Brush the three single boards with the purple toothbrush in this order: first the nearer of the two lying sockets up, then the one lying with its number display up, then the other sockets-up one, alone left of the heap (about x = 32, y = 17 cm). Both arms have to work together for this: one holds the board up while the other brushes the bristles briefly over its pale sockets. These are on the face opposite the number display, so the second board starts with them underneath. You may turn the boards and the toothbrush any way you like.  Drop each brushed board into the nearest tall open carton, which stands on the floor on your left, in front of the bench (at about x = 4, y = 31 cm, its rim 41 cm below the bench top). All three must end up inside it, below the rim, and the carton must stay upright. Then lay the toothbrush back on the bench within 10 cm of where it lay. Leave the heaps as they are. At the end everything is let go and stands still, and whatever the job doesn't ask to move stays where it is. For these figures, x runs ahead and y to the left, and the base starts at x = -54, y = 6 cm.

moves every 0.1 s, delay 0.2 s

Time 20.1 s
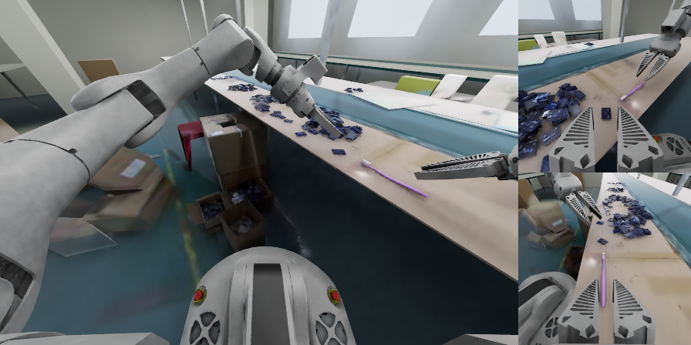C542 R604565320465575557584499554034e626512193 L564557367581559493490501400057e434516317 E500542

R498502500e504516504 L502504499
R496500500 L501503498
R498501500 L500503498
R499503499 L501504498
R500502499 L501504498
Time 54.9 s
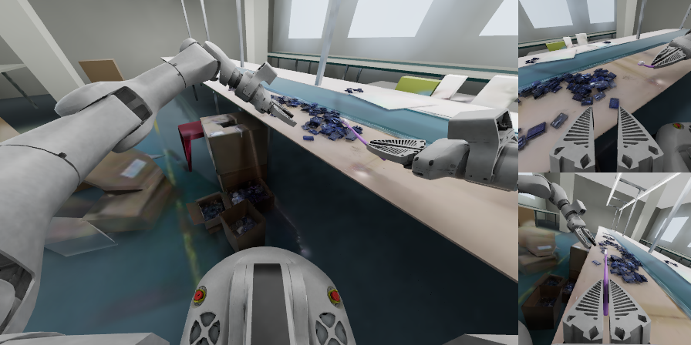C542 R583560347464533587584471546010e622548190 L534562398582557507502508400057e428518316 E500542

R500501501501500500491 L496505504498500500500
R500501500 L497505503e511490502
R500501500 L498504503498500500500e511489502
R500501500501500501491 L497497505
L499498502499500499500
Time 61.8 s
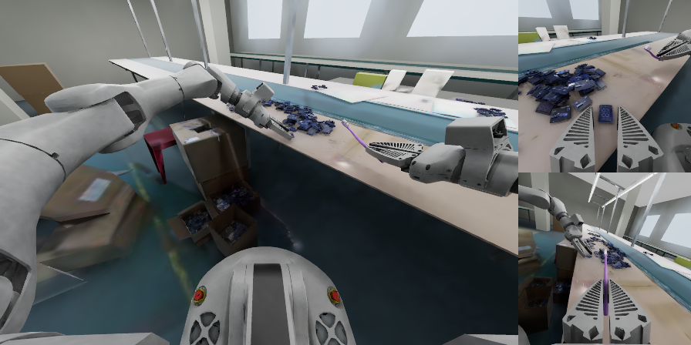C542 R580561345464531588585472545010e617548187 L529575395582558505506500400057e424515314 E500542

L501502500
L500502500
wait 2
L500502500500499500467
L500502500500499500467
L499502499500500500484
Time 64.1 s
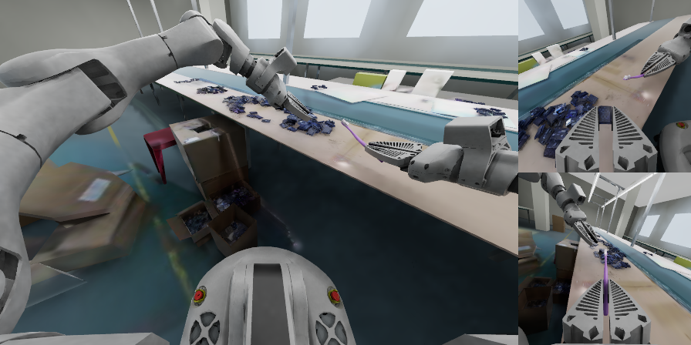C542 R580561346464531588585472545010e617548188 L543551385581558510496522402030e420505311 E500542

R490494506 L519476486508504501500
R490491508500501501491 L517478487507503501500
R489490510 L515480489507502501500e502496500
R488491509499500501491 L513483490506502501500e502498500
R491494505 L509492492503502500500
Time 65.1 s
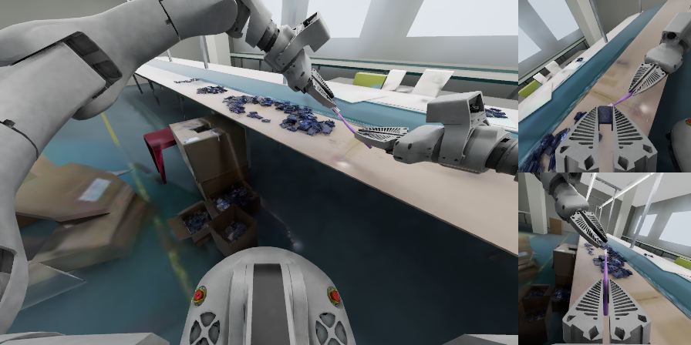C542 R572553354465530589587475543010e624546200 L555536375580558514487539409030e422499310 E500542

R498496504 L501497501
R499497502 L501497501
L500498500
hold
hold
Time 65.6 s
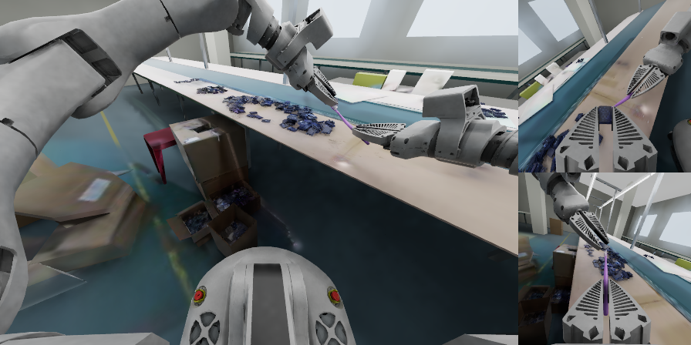C542 R571551355465530589587475543010e625546203 L556535374580558514487541410030e422498310 E500542

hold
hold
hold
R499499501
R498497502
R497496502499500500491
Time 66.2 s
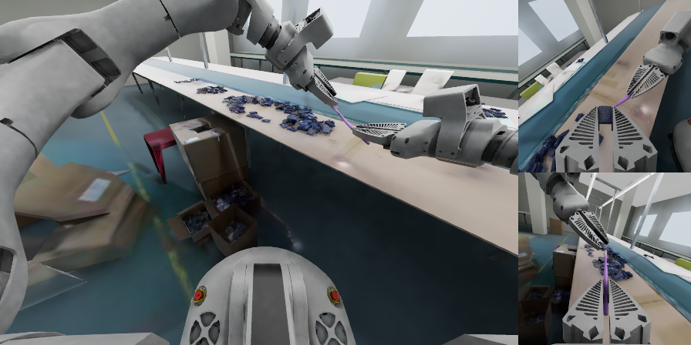C542 R571551355465531589587475543010e626545203 L556534374580558514487541410030e422498310 E500542

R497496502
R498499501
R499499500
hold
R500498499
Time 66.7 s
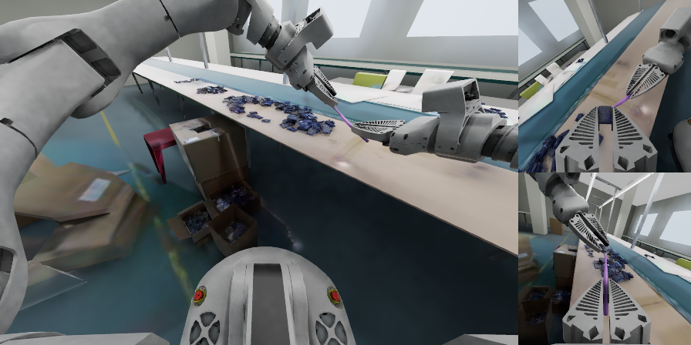C542 R570550356465531588587476543010e627545205 L556534374580558514487541410030e422498310 E500542

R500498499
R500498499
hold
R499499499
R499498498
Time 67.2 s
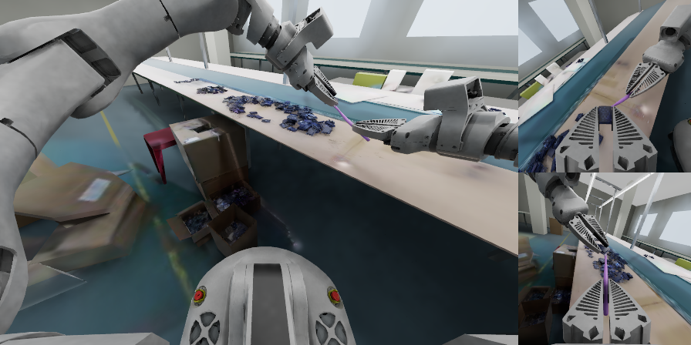C542 R570549356465531588587475543010e627544205 L556534374580558515487541410030e422498310 E500542

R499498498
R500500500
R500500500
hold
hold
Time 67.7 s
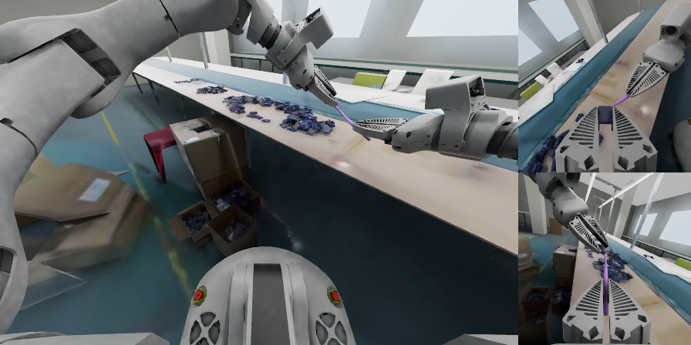C542 R570548356465531588587475543010e627544206 L556534374580558515487541410030e422498310 E500542

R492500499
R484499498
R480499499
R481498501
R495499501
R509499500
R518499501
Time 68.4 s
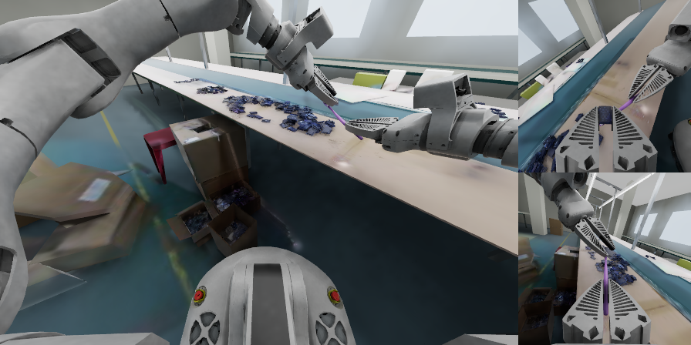C542 R563548355465531588587476543010e628544208 L556534374580558515487541410030e422498310 E500542

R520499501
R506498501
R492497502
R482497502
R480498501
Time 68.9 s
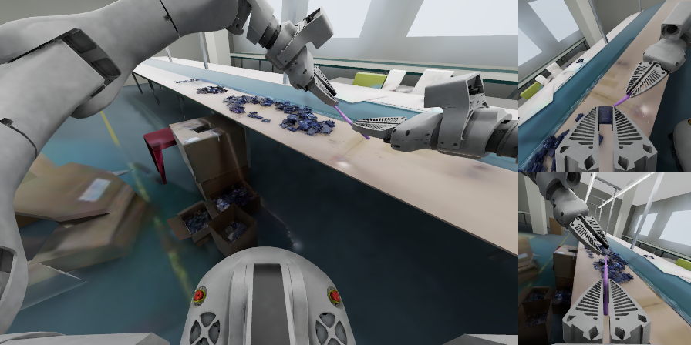C542 R569547356465531588587476543010e627544206 L556534374580558515487541410030e422498310 E500542

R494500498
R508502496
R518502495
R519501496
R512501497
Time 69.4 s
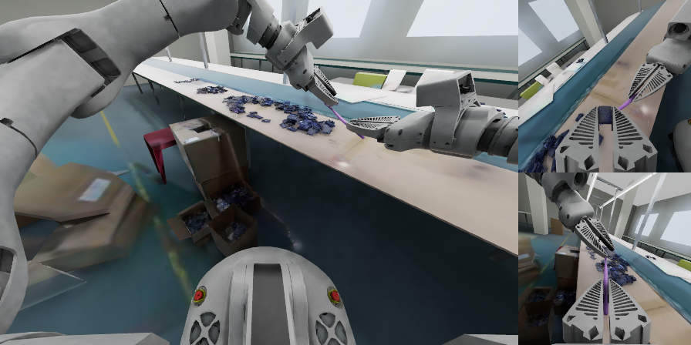C542 R566547355465531588587475544010e628544208 L556534374580558515487541410030e422498310 E500542

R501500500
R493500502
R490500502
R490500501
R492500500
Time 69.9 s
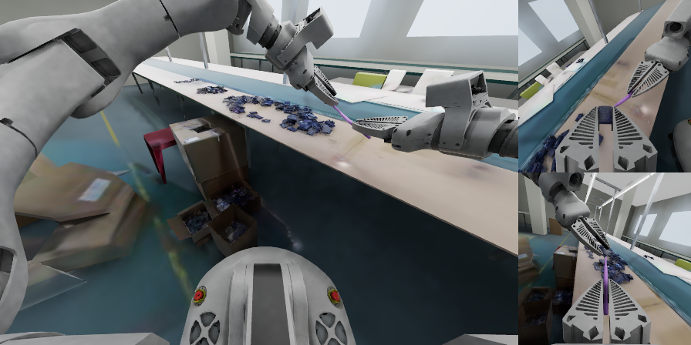C542 R568547355465531588587475543010e627544206 L556534374580558515487541410030e422498310 E500542

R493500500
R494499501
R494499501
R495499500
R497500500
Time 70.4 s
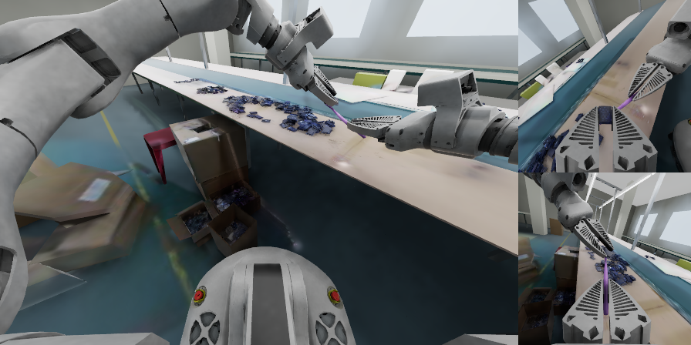C542 R565547355465531588587476543010e628544208 L556534374580558515487541410030e422498310 E500542

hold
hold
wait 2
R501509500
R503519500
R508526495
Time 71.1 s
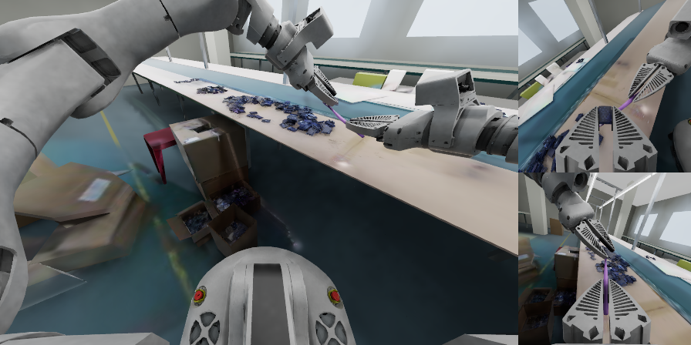C542 R564547356465531588587475543010e628544208 L556534374580558515487541410030e422498310 E500542

R512528489
R509518491500500504491
R505508495500500508491
R503504498499501510491
R503503498499502510491
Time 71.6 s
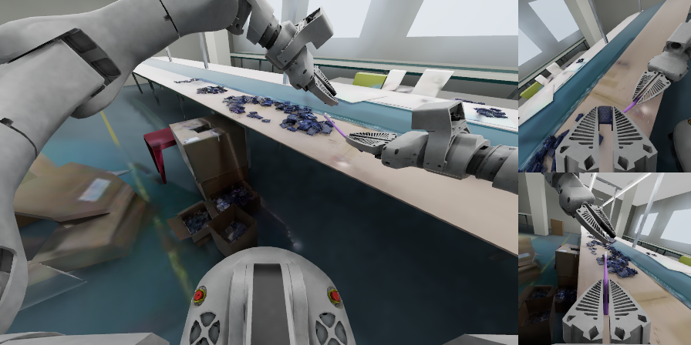C542 R567557353463530588587478544010e624547200 L556534374580558515487541410030e422498310 E500542

R500502498499501510491
R500502499499501511491
R499502499499501511491
R498501498499501511491
R497500498499501511491 L495505499498500500500
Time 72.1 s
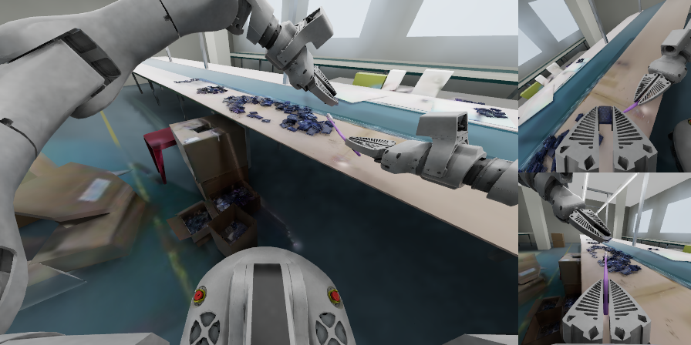C542 R567559352460525588590495542010e621550196 L556534374580558515487541410030e422498309 E500542

R497500499499502511491 L490510498497499500500
R496500499499502511491 L482518495495498500500
R495500499499501510491 L476524494494497500500
R494499499500501510491 L473526495493496500500
R494499499500501511491 L473526495493496500500
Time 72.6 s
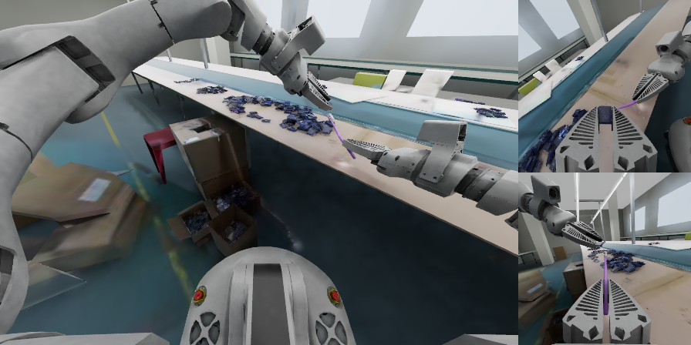C542 R565560351458519588590514540010e618553193 L551539373580559514489537408030e418501309 E500542

R494498499499501511491 L474526495493496499500
R493498499499501511491 L474527494493496499500e478521492
R492499500499502510491 L473528494493496500500
R491498500499502510491 L473530494493496500500
R490498499500501511491 L474529493493496500500
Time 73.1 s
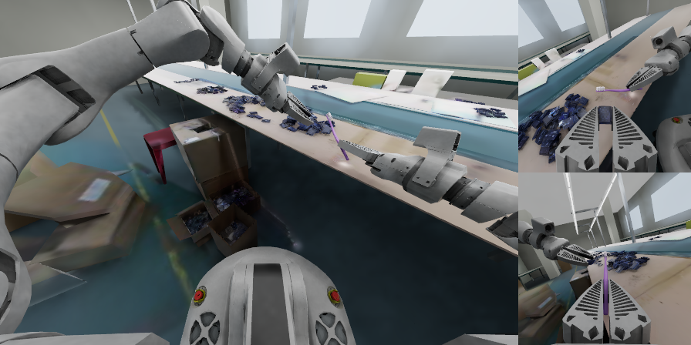C542 R561560350456513589587531539010e616556192 L538551371579560513495527404030e407508305 E500542

R491498499500501511491 L474528494493496500500
R491497499499501511491 L474527494493496500500
R490497499499501511491 L474527494493496499500
R489497500499501510491 L474528494493496499500
R489497500499502510491 L475528494493496500500
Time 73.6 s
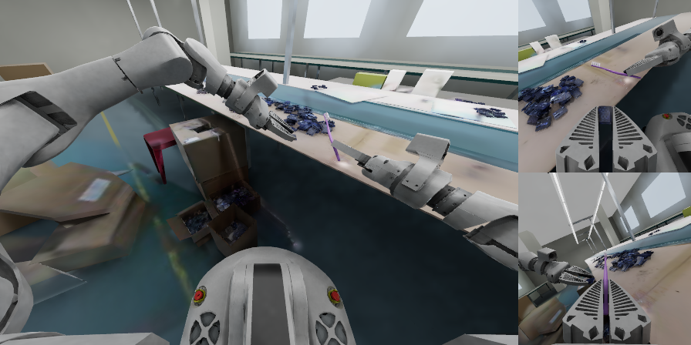C542 R555560350456507589580547536010e614559191 L525564369578561511502516401030e399514300 E500542

R489497500500502511491 L476527493493496500500
R489497500500501511491 L476527493493496499500e487517487
R489496500500501510491 L476528493494497499500e488518487
R488497500499501511491 L475532492493497500500
R488496500499501511491 L476530493493496500500
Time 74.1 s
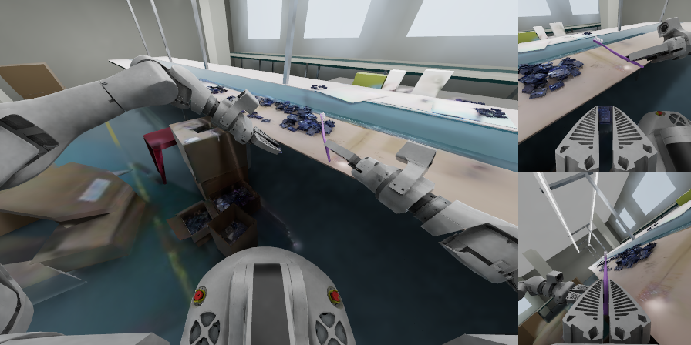C542 R549560349457500590570563533010e611564191 L511579366578562510510504401030e391520293 E500542

R489496500500501510491 L476528494493496499500
R488497500500502510491 L477528493493497499500
R488497500499502511491 L476528493493497499500
R489495500500501511491 L477527494494496499500
R490496500500501510491 L477527494494496499500
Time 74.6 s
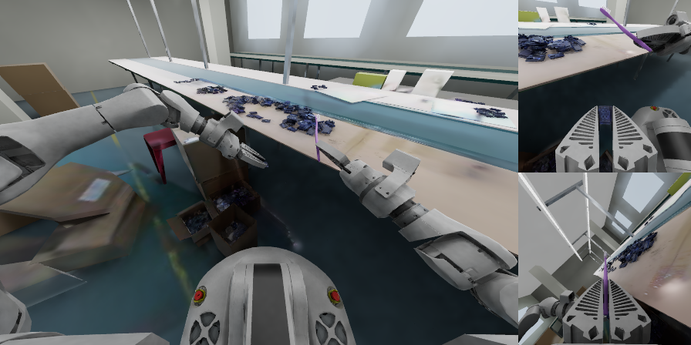C542 R543560349459495591558575531010e609568191 L500592364577563508515494401030e387525288 E500542

R489497501500502510491 L477528494493496499500
R489496501500502510491e484518501 L477528494493496499500
R490495501500502511491 L477527494493496499500
R491496500500502511491 L477527494493496499500e497513493
R491497501500502510491 L477527494494496500500e497514493
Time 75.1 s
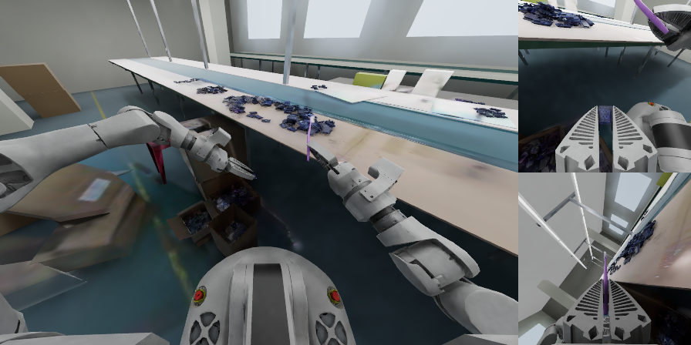C542 R536560349462489592544586528010e603575192 L488605362577563507522483404030e385528284 E500542

R491497501500502510491 L477533492493497500500
R492498501500502510491 L477532492493497500500
R493499501500502510491 L478529495494496499500
R493500501500502511491 L478529494494496499500
R493500501500501510491 L478528494494496500500
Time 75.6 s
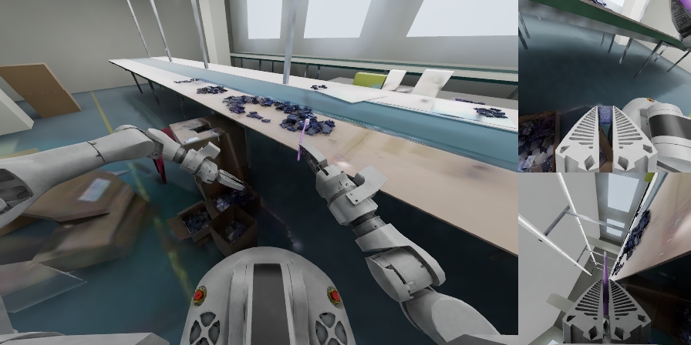C542 R530561348466484593528593526010e595582192 L476619359577564505528473408030e384533281 E500542

R497499501500501506491 L487517496496498500500
R497499500500501505491 L489514497497499499500
R496501500499501506491 L489516497497499499500
R496501500500501506491 L489517497497499500500
R498500500500501504491 L493512498
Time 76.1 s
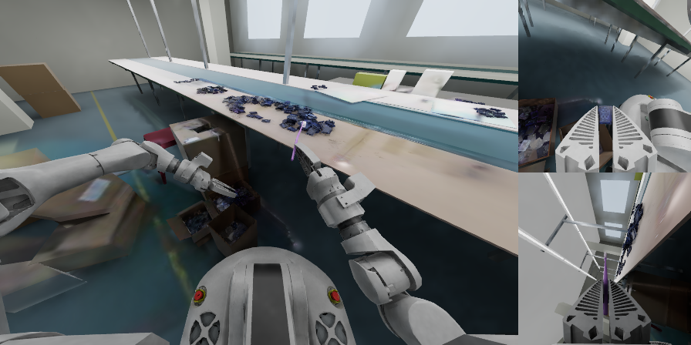C542 R526561348470481593515596524010e587586191 L468629357577564503533465412030e384536281 E500542

R499500500500501503491 L495509498
R499500500500501503491e489503497 L495508497
R499500500500501503491e489503498 L496508497
R498500500 L497507498
R498500500500501502491 L497506498
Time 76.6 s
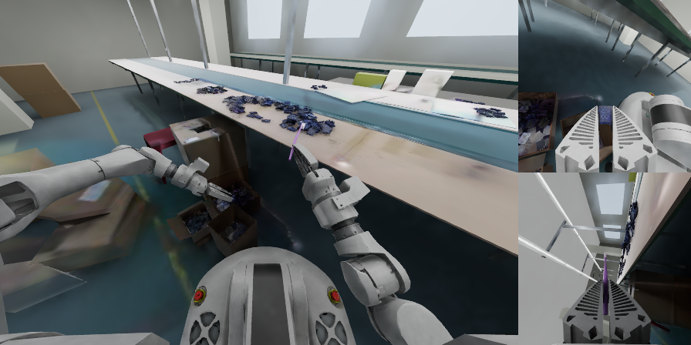C542 R525562348472480594508597523010e583588190 L463635357577564503533464413030e384538281 E500542

L498505498
R500500500501500502491 L498504498
L499504499
R499501500500500501491 L499504499
L500503498
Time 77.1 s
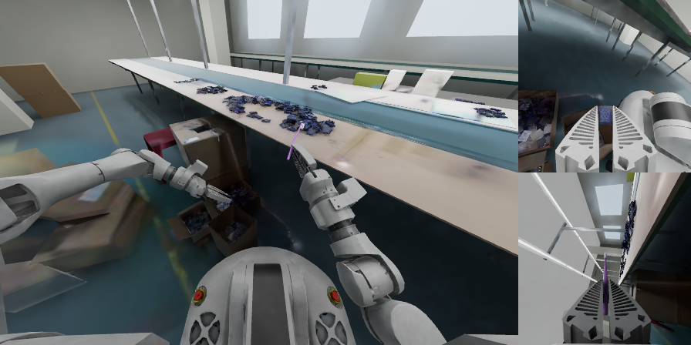C542 R524562348473478594505597524010e580588190 L461637356577564503534464413030e385539281 E500542

L501501498
hold
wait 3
L504490502500500500539
L508479506500500500539
L512462514500499500524
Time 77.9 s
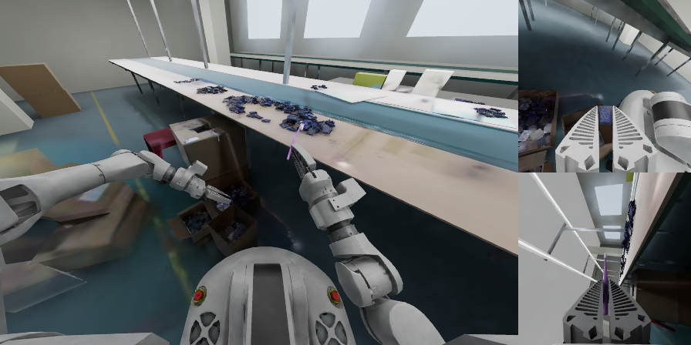C542 R524562348473478594505597524010e580588190 L462637356577564502533464413037e385539282 E500542

L516450519
L518446523502495500500
L520446524504491501500
L518450523504489503500
L517451524504489503500
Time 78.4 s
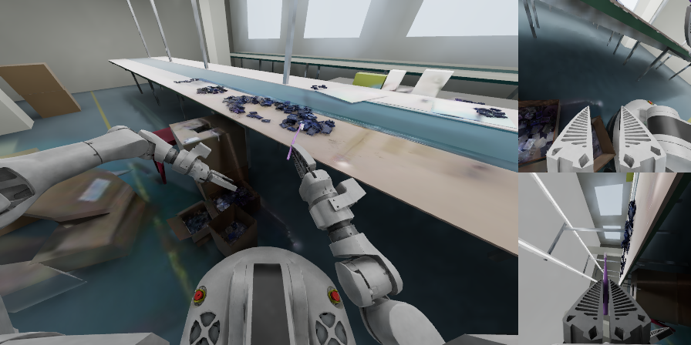C542 R524562348473478594505597524010e580588190 L469617364577564507537465414067e384532282 E500542

L518453526504489503500e500495500
L519454528504488503500e503500505
L523464525502489502500
L524464527503489503500
L525460533505488503500
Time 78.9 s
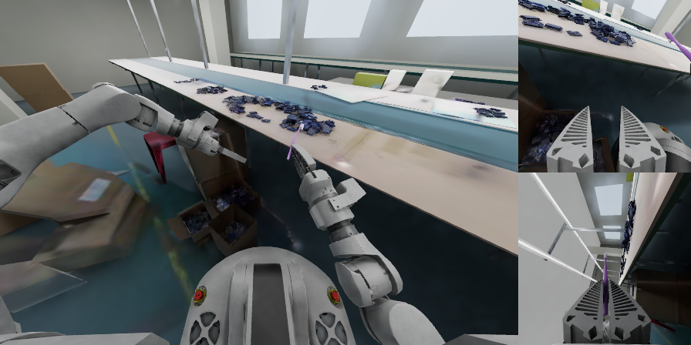C542 R524562348473478594505597524010e580588190 L479591380569566530558474423067e384527282 E500542

L525461535505487503500
L523467534505488503500
L522470532505489502500e519489524
L520474529504490502500e518486521
L517473531505490502500
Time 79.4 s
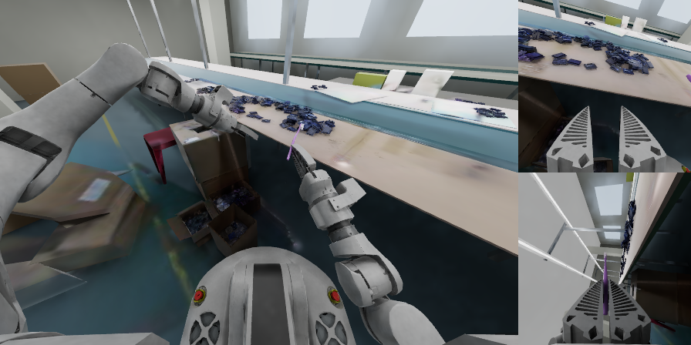C542 R524562348473478594505597524010e580588190 L488576395557566548575483436067e391527292 E500542

L517476531505490501500
L518481529505490501500
L518485530505489502500
L519487530504489502500
L519490531505488502500
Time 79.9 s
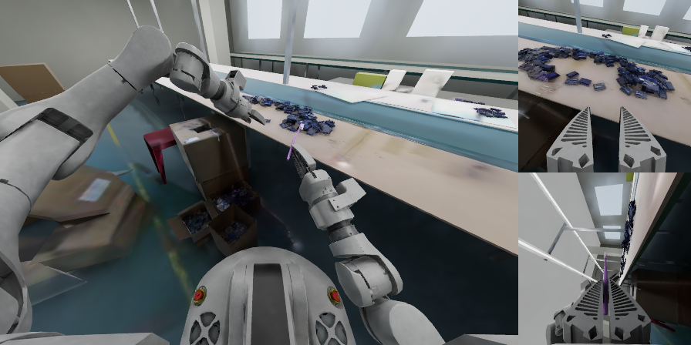C542 R524562348473478594505597524010e580588190 L495567411543564563586491450067e400523302 E500542

L518493530505488502500
L513496518503493501500
L510499516503493500500
L506502519504491501500e518495509
L509505517503492501500e520493509
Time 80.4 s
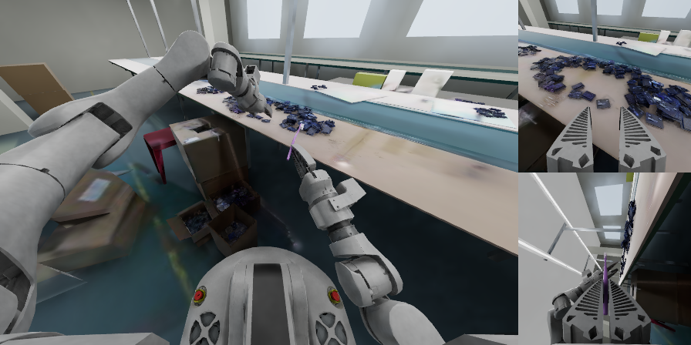C542 R524562348473478594505597524010e580588190 L501564424528560574594497467067e413523310 E500542

L506496514503494501500
L504498511502496500500
L504503508
L502504507
L502504506500499500500e506492502
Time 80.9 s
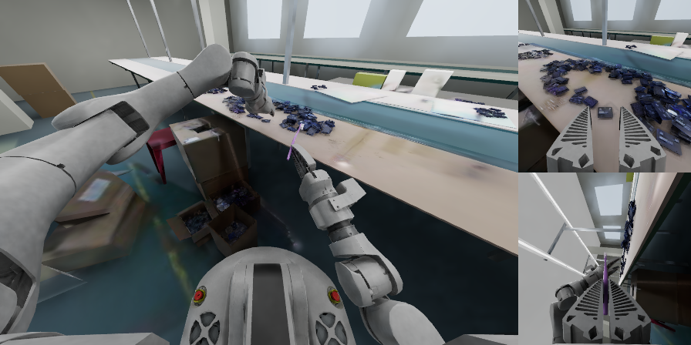C542 R524562348473478594505597524010e580588190 L504566430519558579597500477067e420522313 E500542

L501503505e505490502
L502497506501499500500
L501498505
L502501504501499500500
L501501504
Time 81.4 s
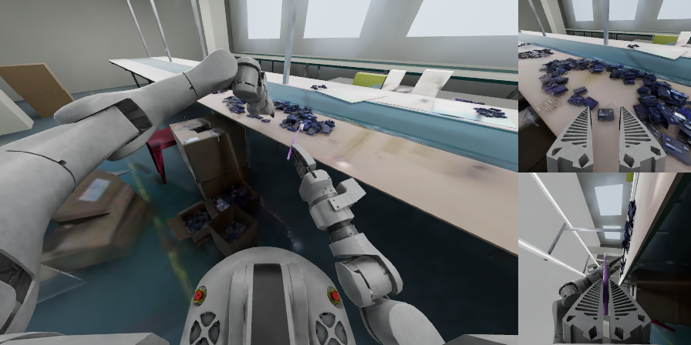C542 R524562348473478594505597524010e580588190 L505569433518558580598500478067e423520314 E500542

L501501502e503493501
Le502493500
L499494502
L500496501
L500498500
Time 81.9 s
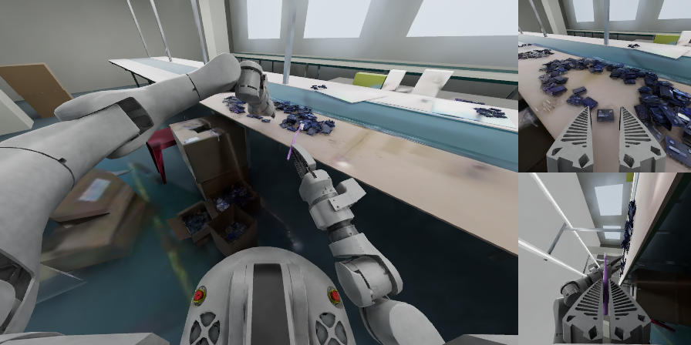C542 R524562348473478594505597524010e580588190 L505570434517557580598501479067e424519314 E500542

hold
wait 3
L500505498
L499510496499501500500
L498510496
L499508500
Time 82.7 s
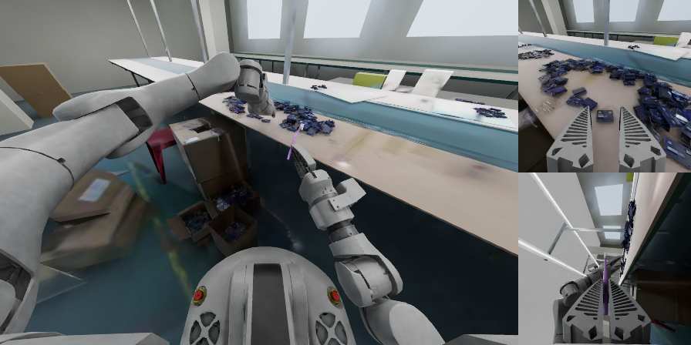C542 R524562348473478594505597524010e580588190 L505570434517557580598500479067e423519314 E500542

L501508503
L500508504e504495501
L500507504e504494501
L500500505
L499500504
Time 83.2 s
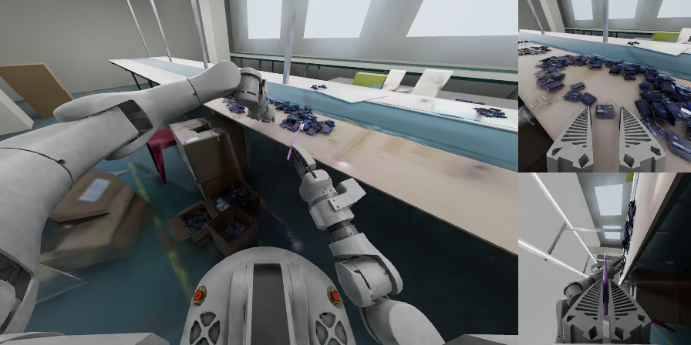C542 R524562348473478594505597524010e580588190 L505575434518558579597500478067e423519314 E500542

L500502502
L500502502
L500503502
L500504501e502495500
L500503501e502495500
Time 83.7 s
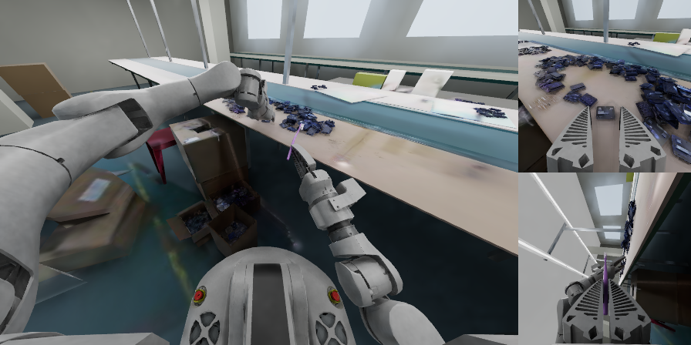C542 R524562348473478594505597524010e580588190 L505575435518558580598500478067e424518314 E500542

L500500500 B500500500
L500500500
L499497500
L499497500
hold
